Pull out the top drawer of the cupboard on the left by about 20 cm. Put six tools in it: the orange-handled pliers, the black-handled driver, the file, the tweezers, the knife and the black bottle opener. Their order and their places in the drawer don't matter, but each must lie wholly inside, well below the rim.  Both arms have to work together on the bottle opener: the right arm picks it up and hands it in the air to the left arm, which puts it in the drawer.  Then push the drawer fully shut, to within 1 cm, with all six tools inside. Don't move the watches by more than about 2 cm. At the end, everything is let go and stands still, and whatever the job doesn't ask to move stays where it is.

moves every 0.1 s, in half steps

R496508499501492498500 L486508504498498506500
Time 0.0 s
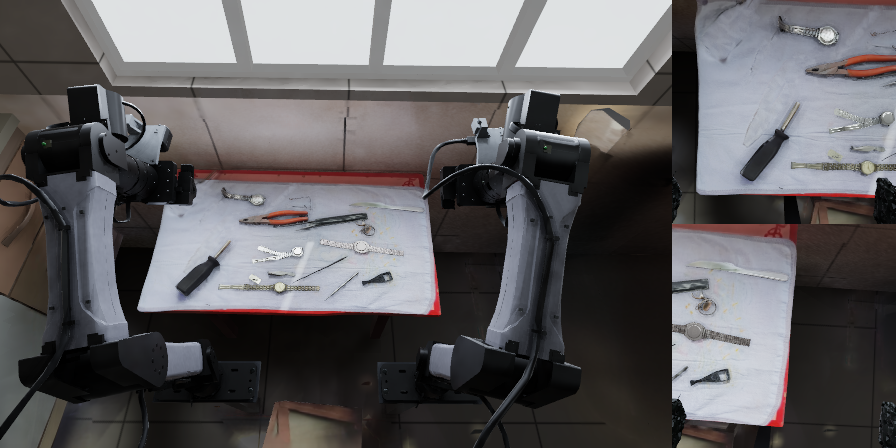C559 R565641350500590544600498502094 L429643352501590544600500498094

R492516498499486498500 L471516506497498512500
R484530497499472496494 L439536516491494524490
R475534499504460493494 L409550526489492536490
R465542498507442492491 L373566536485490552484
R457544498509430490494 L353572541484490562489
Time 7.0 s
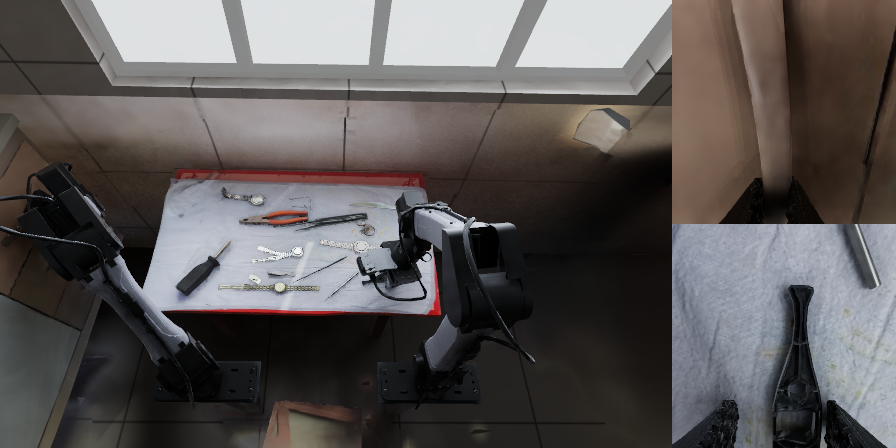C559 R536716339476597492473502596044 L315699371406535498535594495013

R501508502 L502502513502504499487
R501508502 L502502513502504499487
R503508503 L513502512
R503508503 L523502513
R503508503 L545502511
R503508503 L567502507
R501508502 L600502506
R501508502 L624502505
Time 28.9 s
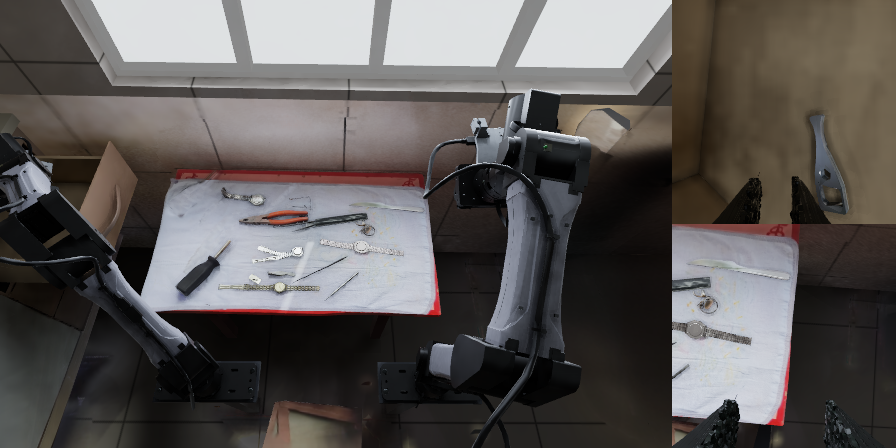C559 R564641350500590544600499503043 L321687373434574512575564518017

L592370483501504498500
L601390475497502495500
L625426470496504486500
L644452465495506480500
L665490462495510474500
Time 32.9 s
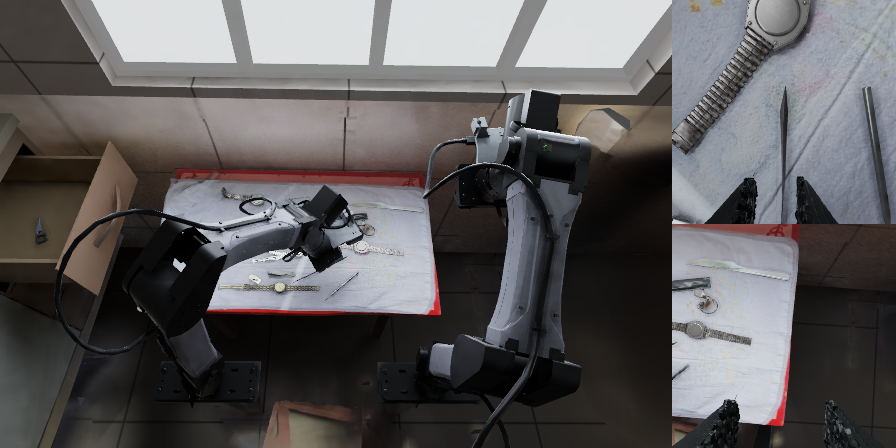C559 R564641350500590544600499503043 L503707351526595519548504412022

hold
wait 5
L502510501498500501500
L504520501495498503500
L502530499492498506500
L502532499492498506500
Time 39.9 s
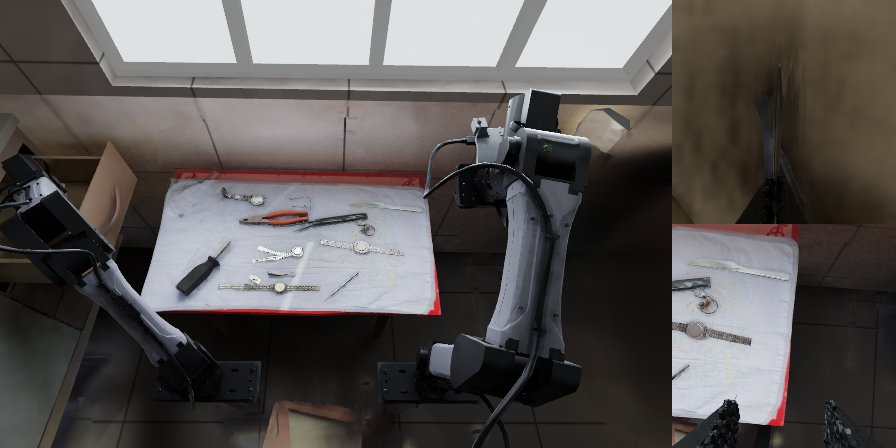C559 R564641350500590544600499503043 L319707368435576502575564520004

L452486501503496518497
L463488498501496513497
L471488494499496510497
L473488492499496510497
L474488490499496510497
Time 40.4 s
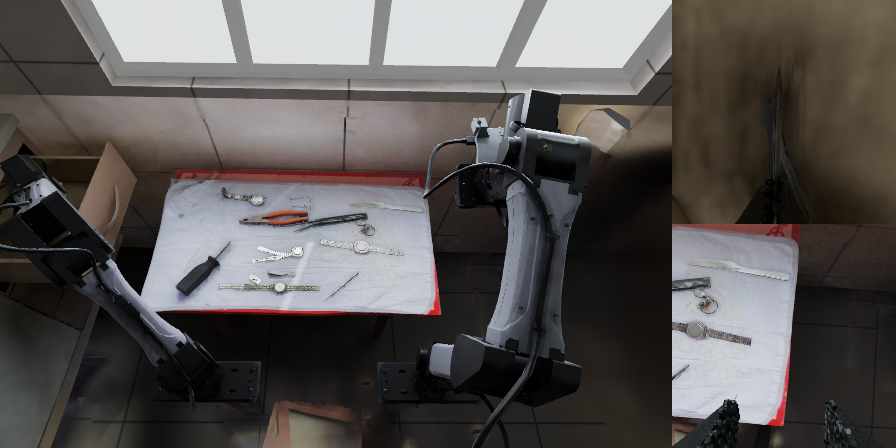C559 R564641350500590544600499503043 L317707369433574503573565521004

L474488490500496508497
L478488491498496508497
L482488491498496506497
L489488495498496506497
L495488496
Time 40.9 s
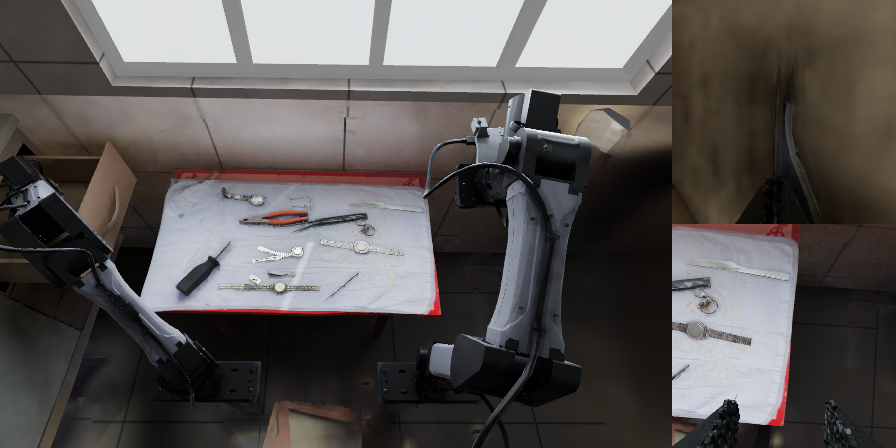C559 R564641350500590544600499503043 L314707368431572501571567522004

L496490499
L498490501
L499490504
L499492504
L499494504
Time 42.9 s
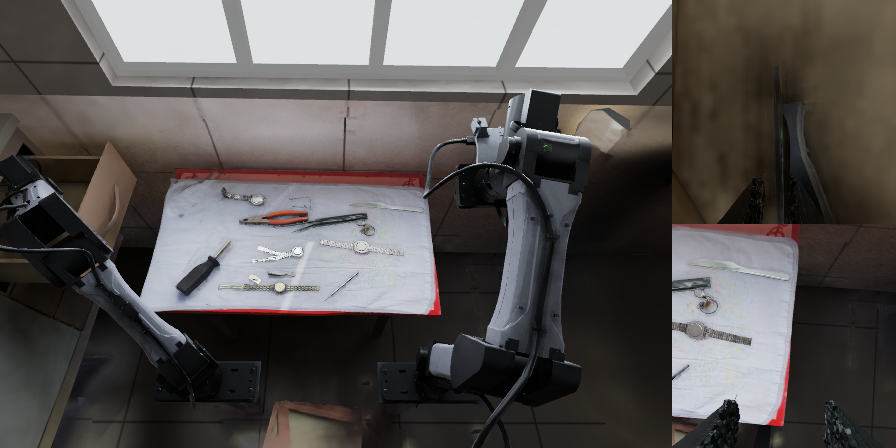C559 R564641350500590544600499503043 L314706368430571501570568522014

hold
hold
L509486498
L518472497501502498500
L537434494
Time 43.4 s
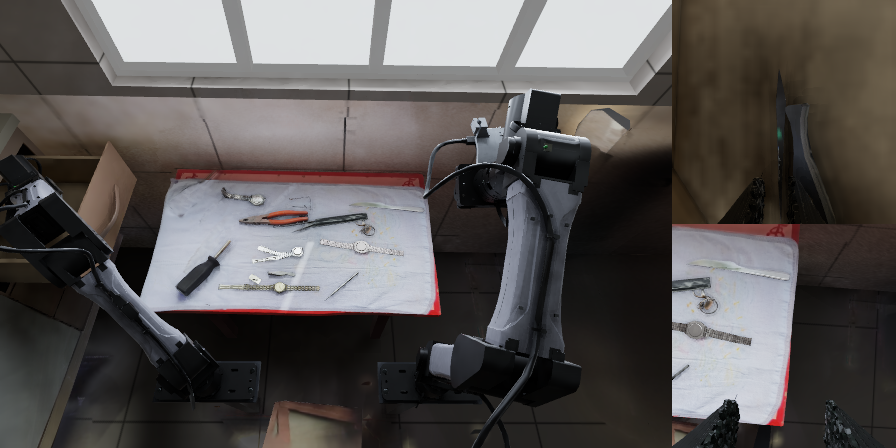C559 R564641350500590544600499503043 L314705368430571501570568522014

L555398491502502499500
L578356491504504501500
L593338494506504502500
L608346487503504497500
L615368477500502492500
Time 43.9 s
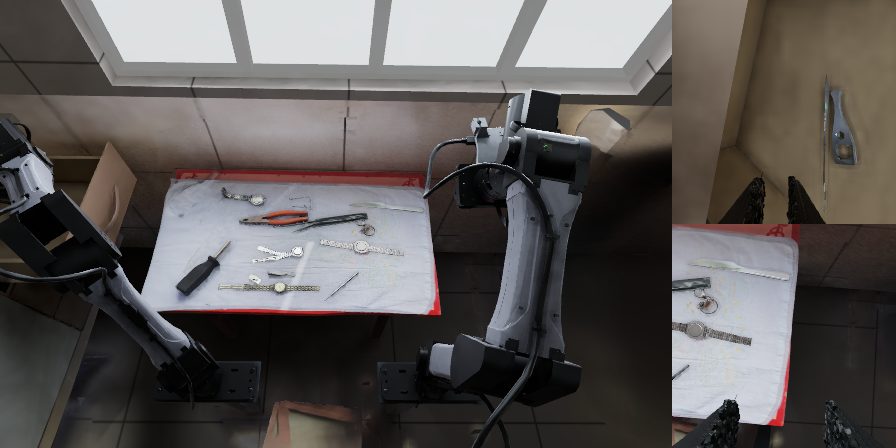C559 R564641350500590544600499503043 L326675370427568509568570523014

L638408463497504482500
L655432455498506477500
L673466448500510471500
L686498446500514465500
L691528451498524462500
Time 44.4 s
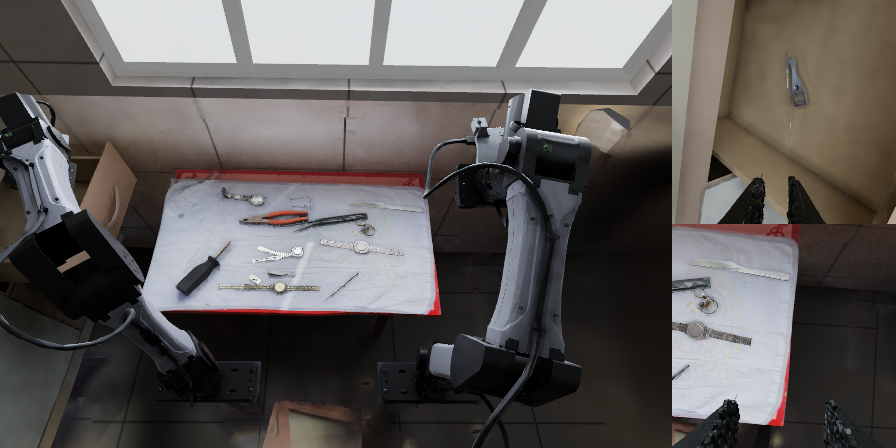C559 R564641350500590544600499503043 L354660364434573515575564519014

L691544458497532460500
L688556461492546462500
L683558464490556464500
L673564469484566468500
L666566473481574472500
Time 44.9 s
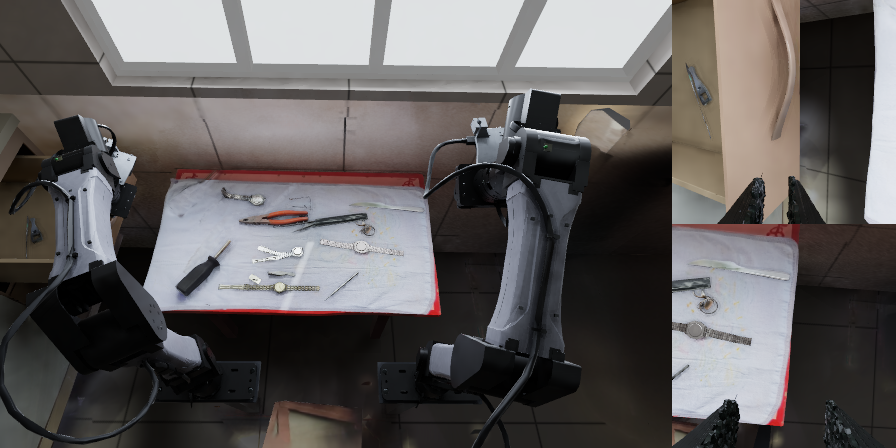C559 R564641350500590544600499503043 L388666359454584530586551491014

L662570474481578474505
L660572471479582473505
L659568469480582475505
L659568467480582475500
L661568463478582475500
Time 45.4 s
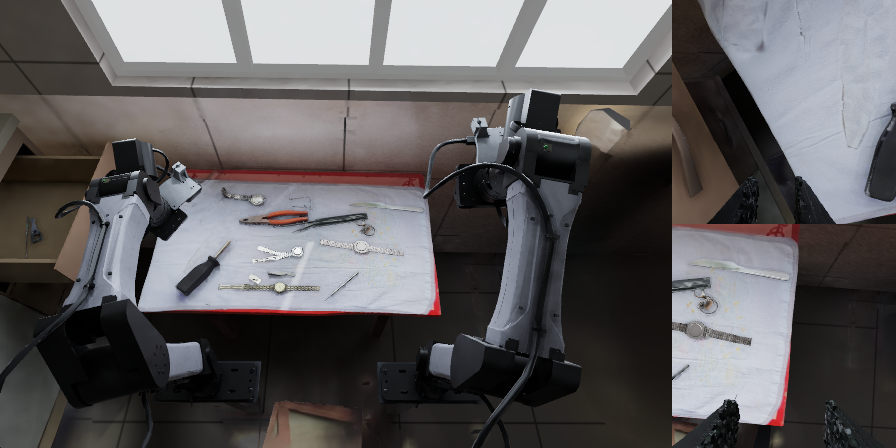C559 R564641350500590544600499503043 L413676357477590537577540450020

L659568461478582475500
L656566458478582475500
L655566453478580475500
L655564455478580475505
L655564455478580475505
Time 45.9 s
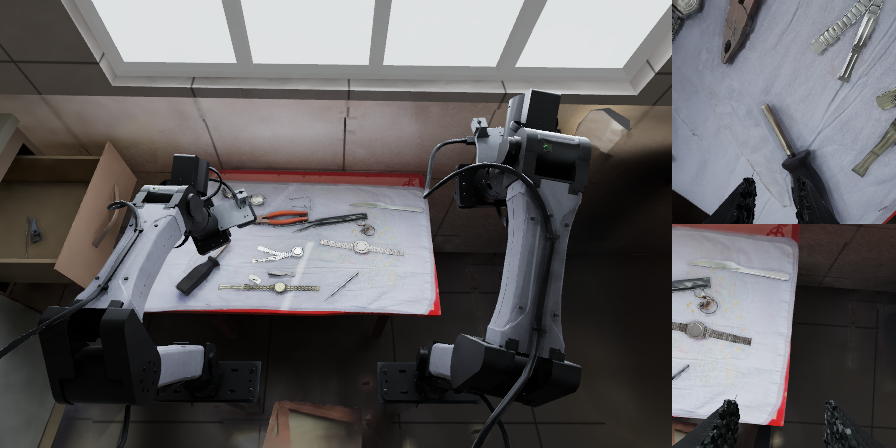C559 R564641350500590544600499503043 L445686353506595531540526412024

L650576458478578477500
L646590457476578476500
L618600459479562479500
L594604465483550480500
L558586471488530484500
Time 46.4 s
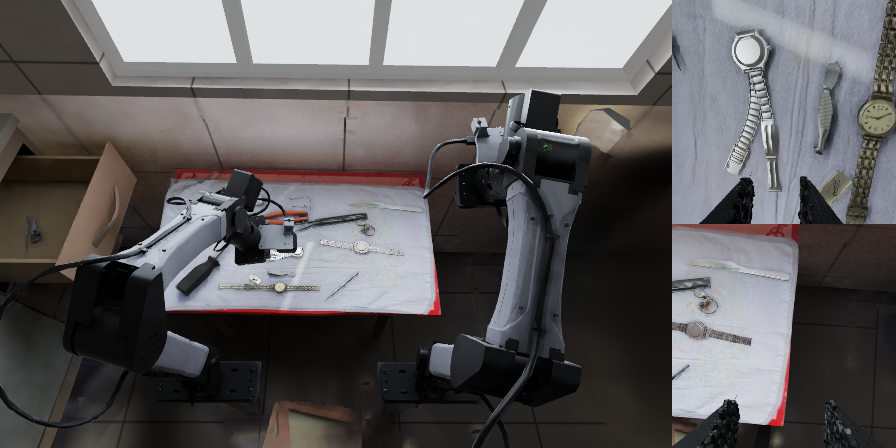C559 R564641350500590544600499503043 L467702350522596515504515401025

L538568478491518487500
L525542480493512488500
L519528476493508490500
L515522469488508490500
L512524464486506492500
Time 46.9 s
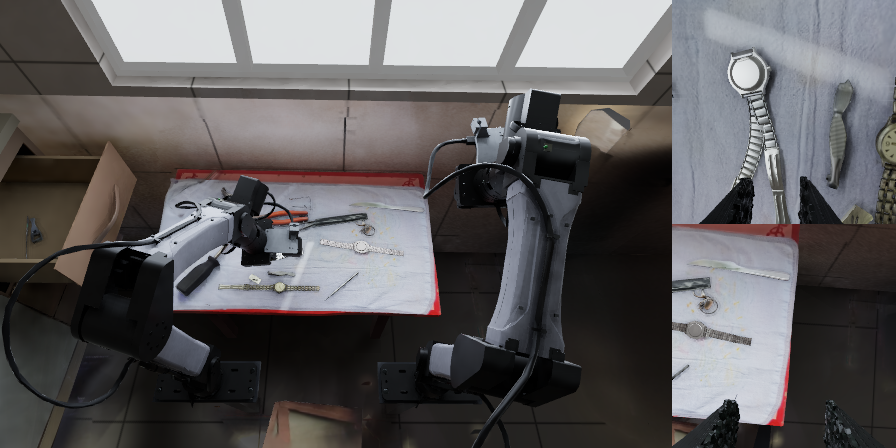C559 R564641350500590544600499503043 L469706352525595518500518402025

L511524462485506494500
L511524462485506494500
L510520465485506494500
L509512478489504495500
L504506485495502496500
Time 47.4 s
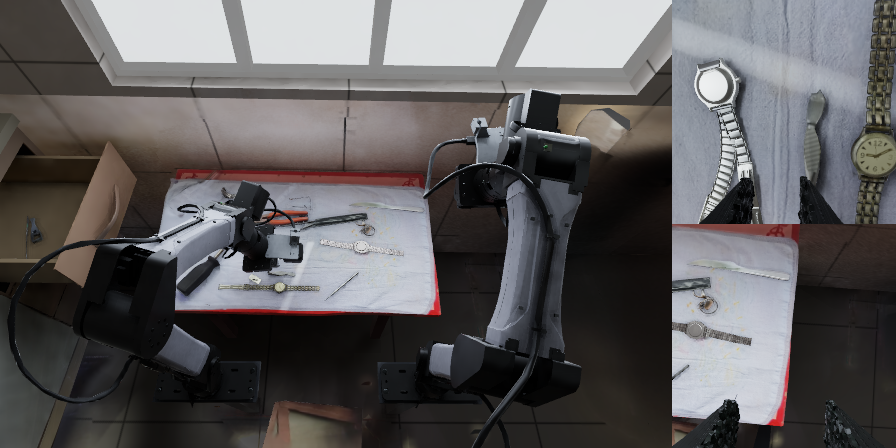C559 R564641350500590544600499503043 L471709348529595512498513401025

L501502490
L500502494
hold
L499496502
L499496502
L499496502
L499496502
L499496502
L499496502
L499496502
L499496504
L499496504
L499496502
L499496502
L498498501
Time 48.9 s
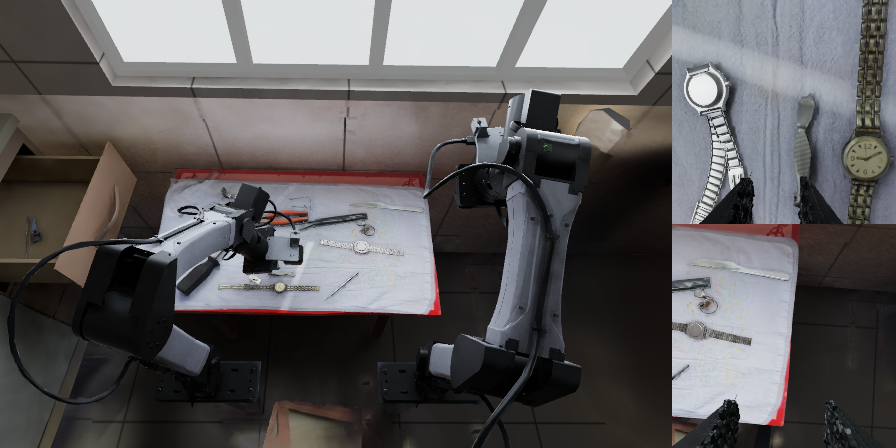C559 R564641350500590544600499503043 L471709347529595511498512401025

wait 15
L495510496495500503500
L492520493493502504500
L491532489488502505500
L490544483481502507500
L491550481479502507500
L491546481481502507500
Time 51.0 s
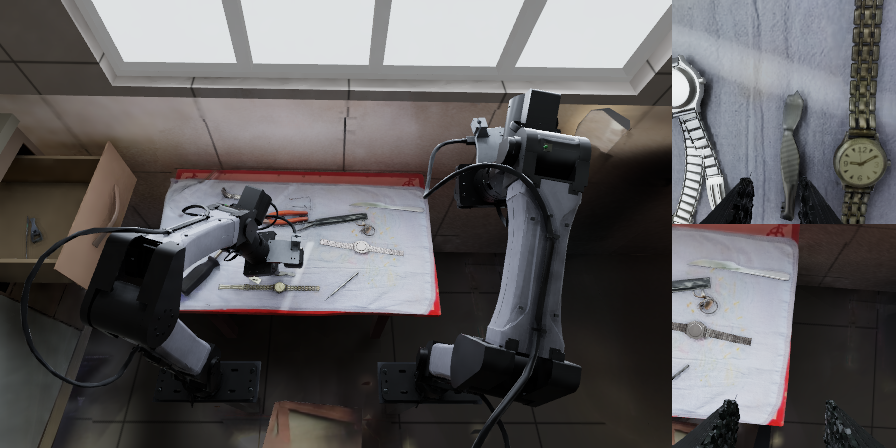C559 R564641350500590544600499503043 L471713345528596506497507400025

L492536483484502506500
L494532486486502504500
L494530486488502505500
L494528486488502505500
L495522488491502504500
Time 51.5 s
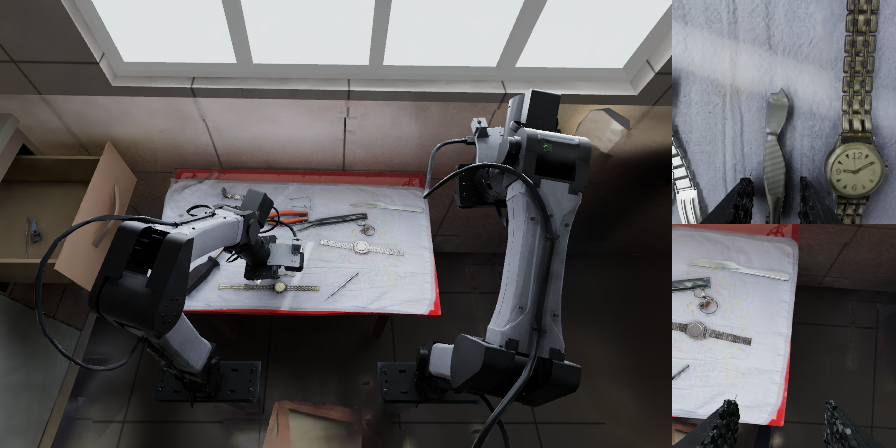C559 R564641350500590544600499503043 L470717344526597500497501400025

L495520490491502504500
L496516493493502504500
L496516493493502502500
L496516493493502502500
L496516493493502502500
L496516493493502502500
L496516493493502502500
L496516493493502502475
L496516493493502502475
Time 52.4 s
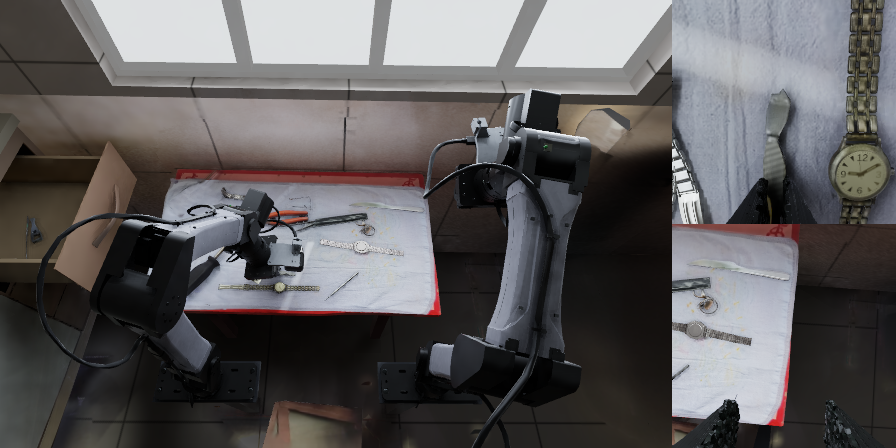C559 R564641350500590544600499503043 L470717344526597501496502400009

L495514488491502504492
L495514488491500504492
L495514488491500504492
L495478488491500504492
L495444488491500504492
L495402490491500504492
L496366499
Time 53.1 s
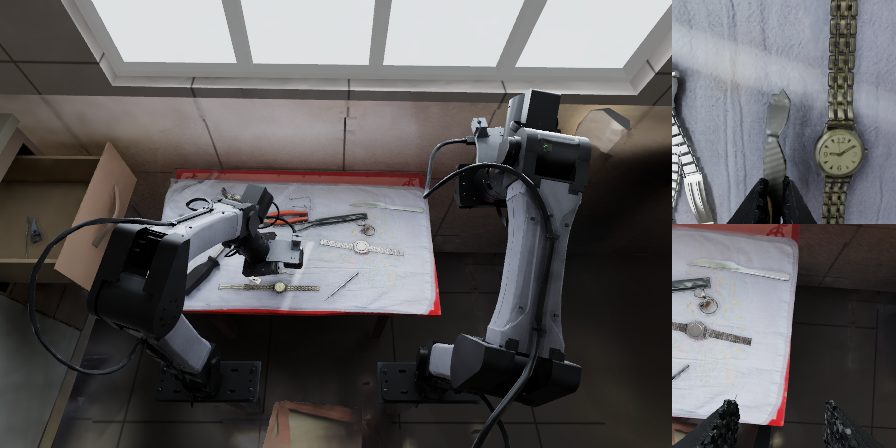C559 R564641350500590544600499503043 L470710344525597498496499400009

L474344497501488504492
L449342487500476508492
L407368482499454512492
L380394484500438515492
L365428484501428517492
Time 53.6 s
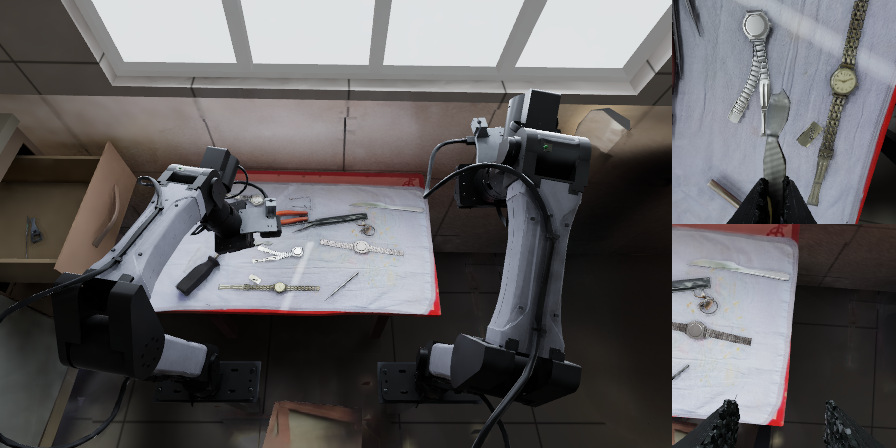C559 R564641350500590544600499503043 L457684347521597511518507402009

L365444490505424518492
L369450500510424517492
L367448507513424518492
L365444513516424517492
L366442515518424518492
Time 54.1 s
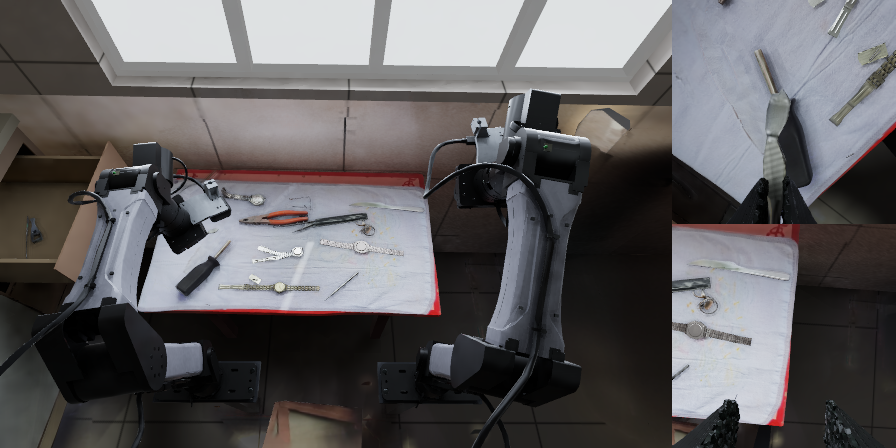C559 R564641350500590544600499503043 L429677347503598522562515423009

L366440515519424520492
L366440515521424521492
L363440519523422521492
L358442521523422521492
L354446531523420521492
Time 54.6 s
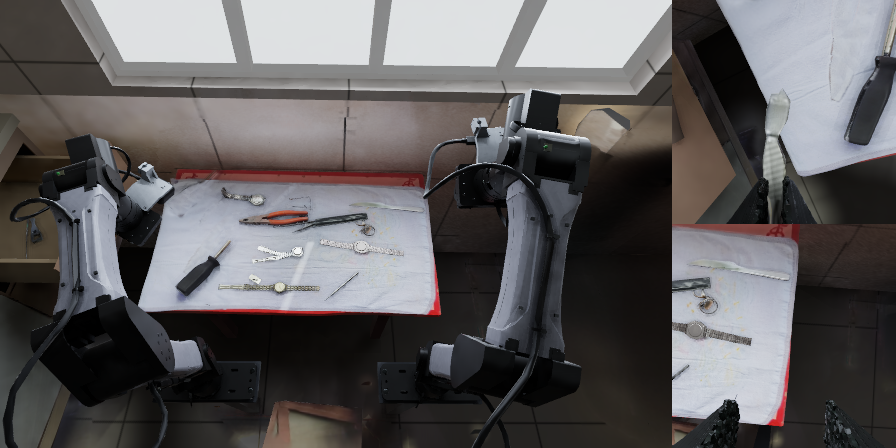C559 R564641350500590544600499503043 L404669347481595525588528461009

L351446534524420524492
L338448534524422526492
L325446535525422530492
L311452535522432533492
L306460536517440536492
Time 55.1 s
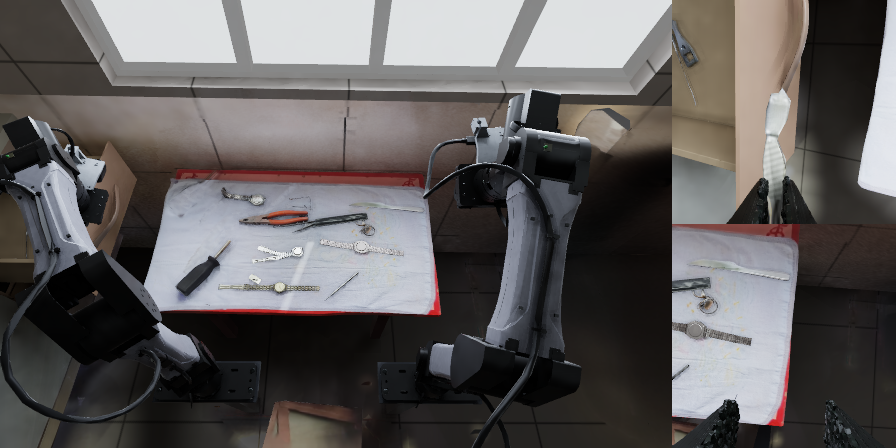C559 R564641350500590544600499503043 L374664351460590518592540505009

L305472535512454537492
L305478535508466538492
L313508533505474535492
L324534534503480532492
L355576533502486523492
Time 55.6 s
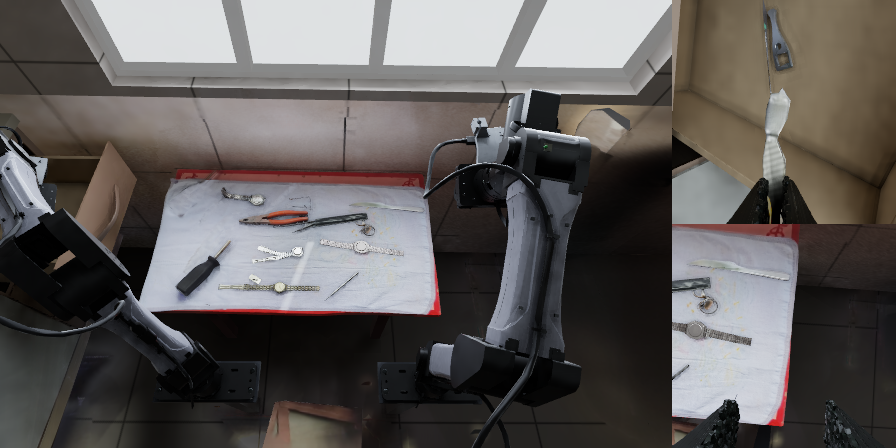C559 R564641350500590544600499503043 L345669354447584509584550521009

L378602533503490518492
L397614533506494514492
L408626530505494512492
L420622525504496507492
L428610525506496508492
